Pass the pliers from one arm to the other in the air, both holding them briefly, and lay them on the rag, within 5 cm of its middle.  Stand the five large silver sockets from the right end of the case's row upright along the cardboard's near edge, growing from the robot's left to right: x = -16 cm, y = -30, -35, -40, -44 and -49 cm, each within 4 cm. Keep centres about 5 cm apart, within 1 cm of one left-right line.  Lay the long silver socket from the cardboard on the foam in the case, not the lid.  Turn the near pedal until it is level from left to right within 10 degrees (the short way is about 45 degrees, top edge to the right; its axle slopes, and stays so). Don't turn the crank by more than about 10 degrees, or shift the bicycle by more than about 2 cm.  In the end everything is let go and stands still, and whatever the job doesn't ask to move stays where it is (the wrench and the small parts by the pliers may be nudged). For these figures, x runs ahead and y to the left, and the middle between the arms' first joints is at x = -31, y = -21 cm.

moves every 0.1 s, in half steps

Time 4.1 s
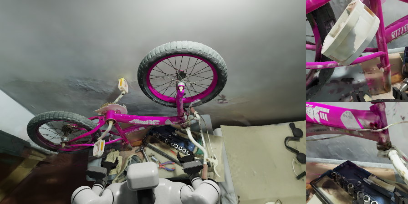C564 R543809319482557580598501521062e567740204 L435812311510560579599501486062e423738196

R498508496496488496500
R499516492493476491500
R498526486488460484500
R496534479484452480500
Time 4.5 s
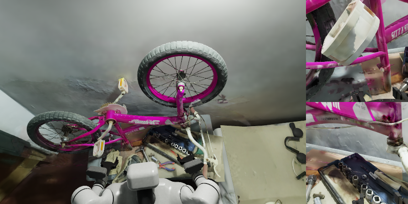C564 R543812318474561574593497536062e578739208 L435812311510560579599501486062e423738196

R499536478485446476500
R501536478483444476500
R503536478483442476500
R504536480485444476500
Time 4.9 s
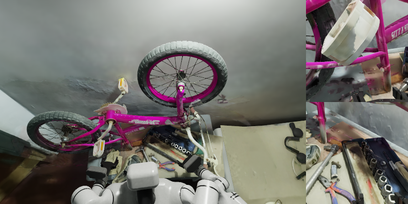C564 R541819313459574553572491569062e602732229 L435812311510560579599501486062e423738196

R508536483485444474500
R508534485485444476500
R507532491487444476500
R509530495487446476500
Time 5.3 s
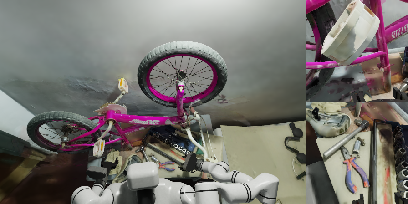C564 R542828306456587522534493594062e611722262 L435812311510560579599501486062e423738196

R505528494486448478500
R502526496488452479500
R498518500492464485500
R494514497493472491500
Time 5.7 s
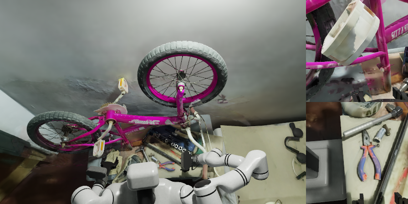C564 R542833304464593504505498600062e607718282 L435812311510560579599501486062e423738196

R498508498494486495500e490514515
Re498512498
R500502496
R502502496
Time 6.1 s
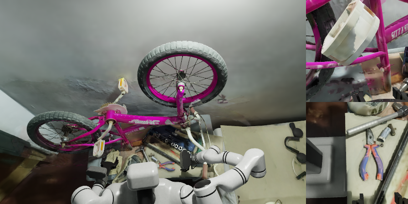C564 R542834304465594500499500600062e605720285 L435812311510560579599501486062e423738196

hold
hold
R474506499501502494500
R448510500501502490500
R401510501504492486500
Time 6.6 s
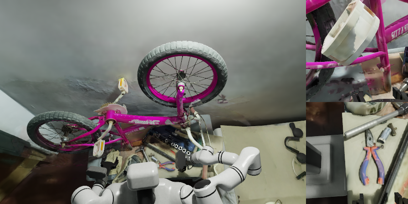C564 R537836304472596500503501600062e601725289 L435812311510560579599501486062e423738196

R381516500502494482500
R377518500502490486500
R394522496501492490500
R434536498501496494500e426560518
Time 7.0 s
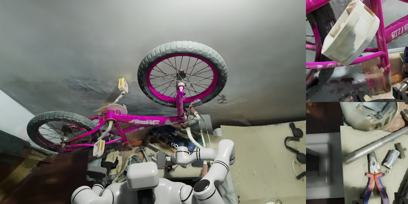C564 R518839305482598500501500600062e584740300 L435812311510560579599501486062e423738196

R460548497
R484550498
R486542496
R492522497500500500460
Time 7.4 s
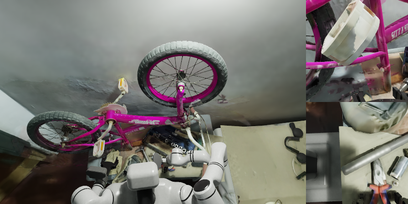C564 R513849304482598500500500600056e578747298 L435812311510560579599501486062e423738196

R496506500500500500460
R498500502500500500460
R500500500500500500463e501508492
R500500500500500500463e501508492
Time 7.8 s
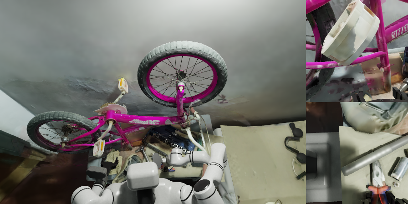C564 R513849304482598500500500600038e577748298 L435812311510560579599501486062e423738196

R498500500500500500463
hold
hold
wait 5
R517498492500510500490 L523502493500512500483
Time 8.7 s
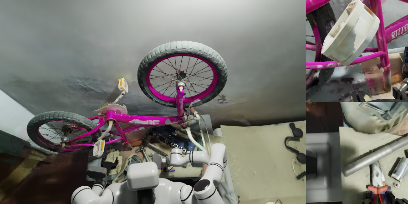C564 R513849304482598500501500600037e578749297 L436812311511560579599501485059e422738196

R534496484500520500490 L546504485500524500483
R548478481500522500490 L573510476498538500489
R550462484500520502490 L590512470498548502500
R525428497501498506490 L600512467500556502500
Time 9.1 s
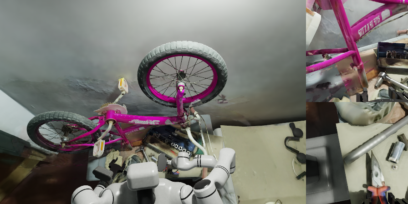C564 R520843300481598502513501599037e586746293 L452814306533561572591500459046e408737201

R501402506501476508490 L605512466500558502500
R464422514501456510490 L602512467500558502500
R446454512501446508490 L604512468500556502500
R437470509499448508490e454478553 L598512471502554502500
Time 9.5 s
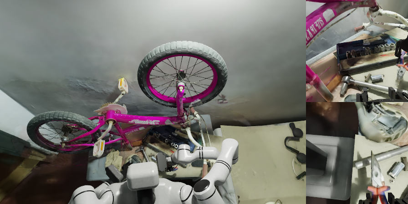C564 R515831301476597496486501599037e587736300 L471816299555562556571500430046e394740215

R435472507499450508490e450484547 L594508472502550500500
R449478502499462506490 L571506482502538500500
R462482502499472506490 L552504488500528500500
R482492502500486502490 L527502495500516500500
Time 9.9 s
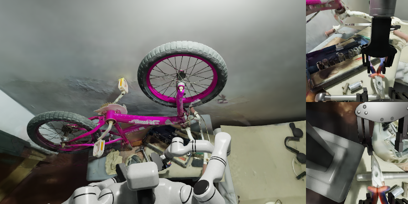C564 R505827302474596487457500590037e579734307 L487817294569561538549500413046e388746232

R492496503 L510500499502506500500
hold
hold
hold
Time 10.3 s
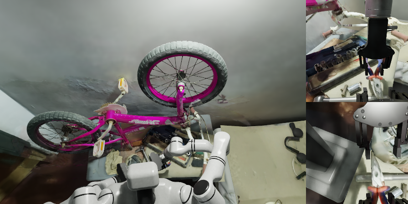C564 R504826302474596487456500590037e578733308 L487817294569561538547501412046e388746233

hold
L515512506
L529526511
L540532517
L546532519
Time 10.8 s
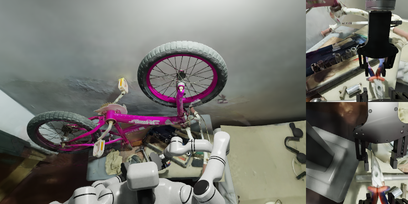C564 R504826302474596487456500590037e578733308 L493823296569562538548501412046e393753234

L541524515
L531518512
L515510506500500498460
L508504503500500500460
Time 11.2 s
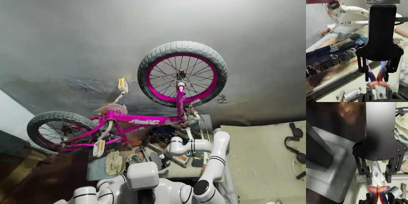C564 R504826302474596487456500590037e578733308 L497826298569561538548501412034e398757236

L502500502500500500467
L500500502500500500477
L500498502500500500477
L500498502500500500477
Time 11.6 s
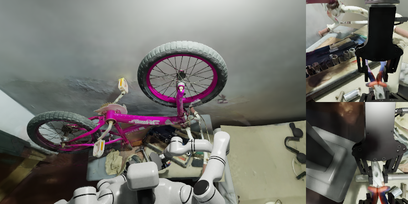C564 R504826302474596487457500590037e578733308 L498826298569561538547500412023e398758236

hold
hold
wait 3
R500500500500500502522
R500498500500500502522
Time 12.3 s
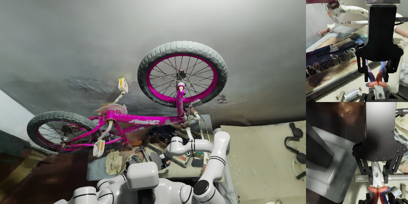C564 R504826302473596487456500590045e578733308 L498826298569561538547501412023e398758236

R508478503500502500520
R515458508500500498505
R517454510
R515458512
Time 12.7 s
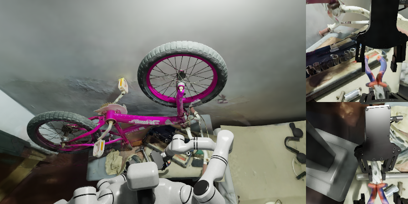C564 R506819302474596487457501590057e580728309 L498826298569561538547501412023e399757234

R509476507 L478498497500488498490
R506492505 L454496499502474498490
R504500502 L418500495502456498490
L400498493502446496490
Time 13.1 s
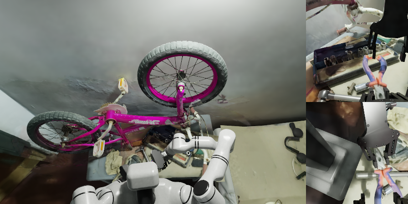C564 R506817303474596487456500590057e581726309 L490825299563559550561501421023e401753223

L387498487502440498490
L385498487502440498490
L383500485500438496490
L381502486502438496490
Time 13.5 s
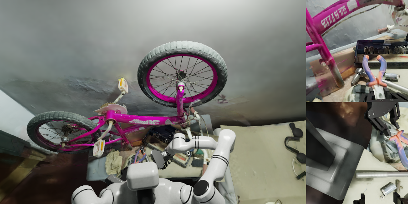C564 R507817303474596487456500590057e581726309 L464823298535555576590501457023e413741201

L375514486502442496490
L369524485504448498490
L371538487504458500490
L376548492504466500490
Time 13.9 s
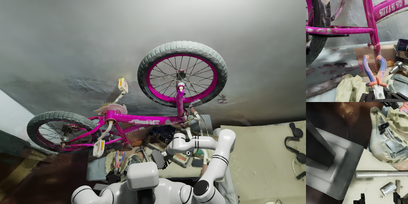C564 R507817303474596487456500590057e581726309 L441827296510553584599500488023e419739197

L415558520504478500490
L452562547502488500490
L489558557
L500554552
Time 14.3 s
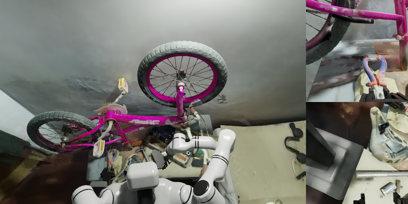C564 R507817303474596487456500590057e581726309 L428839302501552585600500499023e419749205

L507548531
L504538517
L501522506502500500522
L504508504502502500522
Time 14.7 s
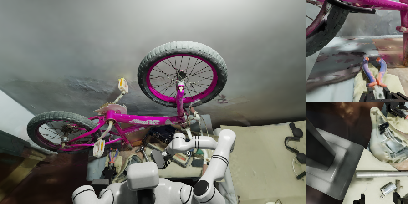C564 R507817303474596487456500590057e581726309 L429847306501551586600500499033e419756212

L502502500500502500520
L502504496498500500505
L500504496
L500504496
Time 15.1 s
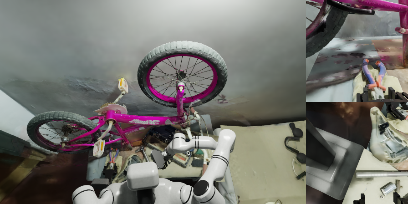C564 R507817303474596487456500590057e581726309 L429847307501551586600500499045e419756212

L500504496
L500504498
hold
hold
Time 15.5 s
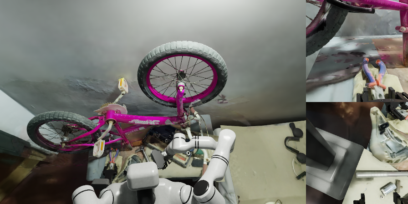C564 R507817303474596487456500590057e581726309 L429847306501551586600500499045e419755211

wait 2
L500478482
L498456464500502500500
L490424449502512500505
L481400441504520500505
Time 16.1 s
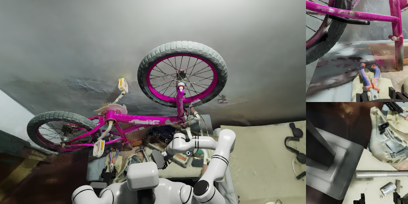C564 R507817303474596487456500590057e581726309 L429839301504550586600499496046e416749206

L470382448507526509500
L469378454510528515500
L475378471514518532500
L478382483517510548500
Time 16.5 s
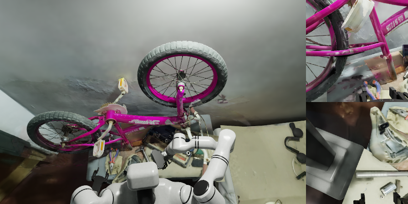C564 R507817303474596487456500590057e581726309 L424814294513544589597514479049e405728199

L485386492518502550500
L482390496518498550500
L486398498519498546500
L486400500517498544500
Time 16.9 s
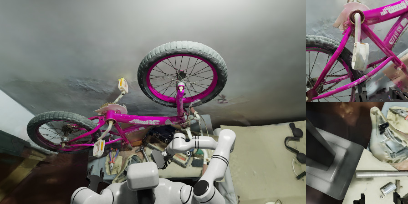C564 R507817303474596487456500590057e581726309 L421792293500534594584551482049e418716190

L488424501514498534500e527464489
L492444501511498525500e508476497
L496474500505498511500
L500490500
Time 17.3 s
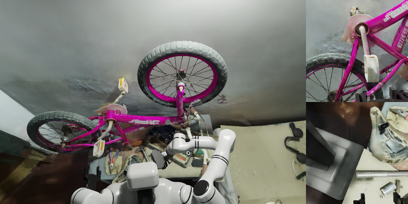C564 R507817303474596487456500590057e581726309 L419780294493526596572568487049e422711189

L500498498
hold
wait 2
L513488526500500498500
L528476552501500494500
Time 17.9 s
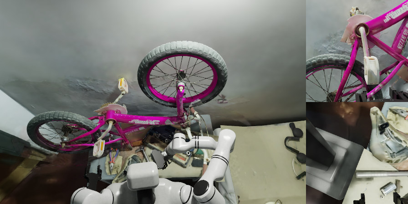C564 R507817303474596487456500590057e581726309 L421779297493526596573567487049e423712188

L524480569
L512496572
L503504565
L500504556
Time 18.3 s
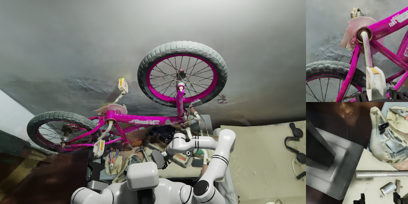C564 R507817303474596487456500590057e581726309 L423779309493527596574566487049e425719189

L499502530502498498460
L501498510502498498460
L500498502500500500462
L498498502500500502472
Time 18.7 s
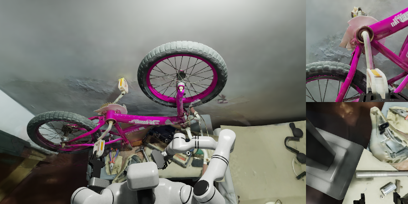C564 R507817303474596487456500590057e581726309 L423779311493526596575565487029e426722189

L498498502500500500472
L498498502502500500472
hold
hold
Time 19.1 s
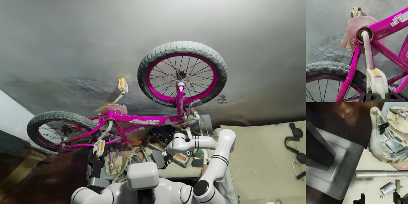C564 R507817303474596487456500590057e581726309 L423779311493526596575565487029e426722189

hold
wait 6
L498498502498502514490
L498498502499506526490
L498498502497510542490
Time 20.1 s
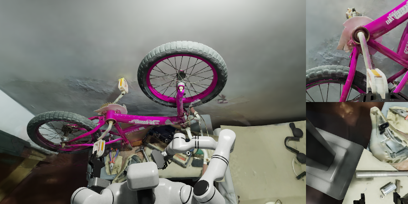C564 R507817303474596487456500590057e581726309 L423779311493526596564575484029e427722189

L498498502496514554490
L498498502496514556490e506500499
L498498502498514556490e500500500
L498498502498514550490
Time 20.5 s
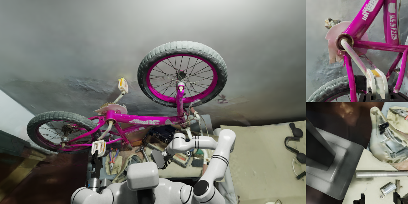C564 R507817303474596487456500590057e581726309 L423779311493526596527593476029e429723189

L498498502497514548490
L498498500498508536490
L498496500499504524490
L498496502501502512522e486498500
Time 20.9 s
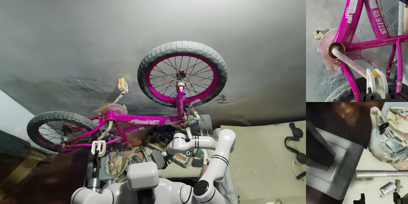C564 R507817303474596487456500590057e581726309 L423779311493526596503597474029e431723189

L498498502500502504522e476496501
L500498500500502498520
hold
hold
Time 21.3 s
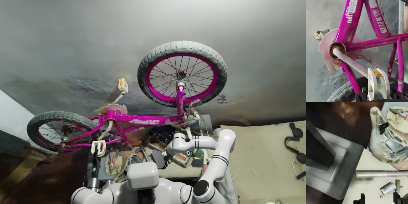C564 R507817303474596487456500590057e581726309 L423778312493526596502597474050e429722189

hold
hold
R502510500500514502478 L503496474
R504518502500528502478 L504488450
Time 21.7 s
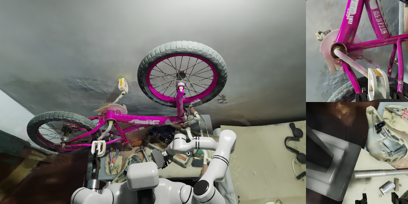C564 R507818304473596489463500593045e582728308 L423777309493525597502597475050e428719189

R506528501500542502485 L486486426
R504534502502552504500 L470482414
R504538500500556504500 L468488428e455428507
R504540498500558504500 L472492444e456450511
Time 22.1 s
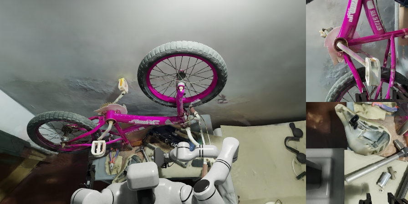C564 R509825306469595502502499600036e587736300 L418774295493525596502597475050e423706188

R504540500500558504500 L485496472
R502540496499556506500 L497500492
R502538498499556506500
R502536496500554504500
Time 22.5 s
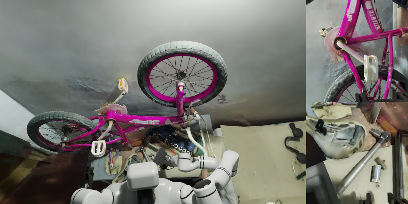C564 R511833308470594515543499590036e588749287 L417774293494526596502597474050e420703189

R498528496500540504500
R497520494500530504500 Le488498503
R498510498498516502500 Le488498503
R498504496
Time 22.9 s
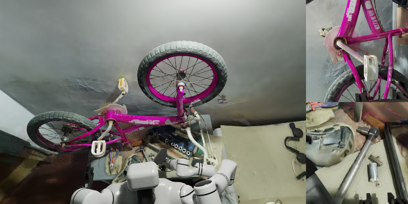C564 R511836307472594520558500581036e586755280 L417774293493526596502597474050e419703189

Re497506494
Re497506494
hold
hold
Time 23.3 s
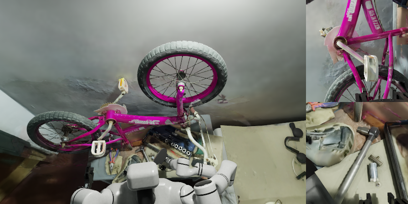C564 R511836307472594520558500581036e586756279 L417774293493526596502597474050e419703189

hold
hold
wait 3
R483508512
R467516524
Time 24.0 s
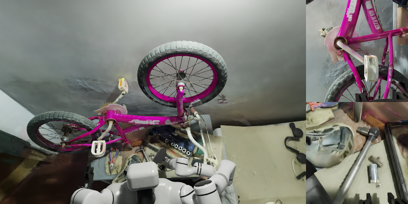C564 R509838309472594519558500581036e584757280 L417774293493526596502597474050e419703189

R454522533502496500500
R450528533
R461534524
R472538515
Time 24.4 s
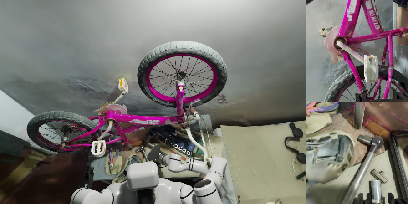C564 R502843314472594520557500582036e576759284 L417774293493526596502597474050e419703189

R485536510
R487530509
R491516505500500500465
R496502502500500500465
